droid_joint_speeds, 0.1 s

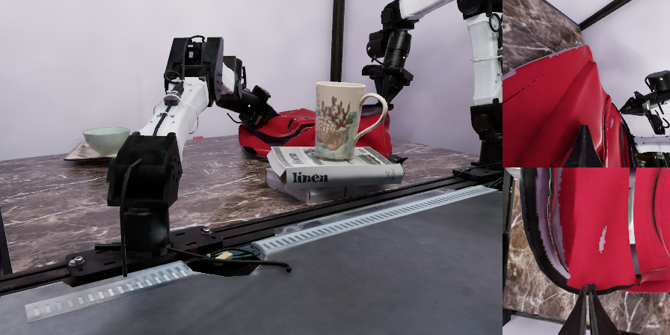R joints -1 103 86 -81 -21 -104, 304 -361 132, -10 37 -92, 99 17 -5, 6. L joints -40 158 138 -6 40 -51, 472 -127 100, 12 -93 -33, -33 -36 87, 0. Camera -552 563 269, 83 -49 -25, -51 -86 -1

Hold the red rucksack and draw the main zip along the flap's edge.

[0.00, 0.02, 0.03, -0.01, 0.02, -0.01, 1.00, -0.01, -0.05, -0.10, 0.07, -0.04, -0.03, 1.00]
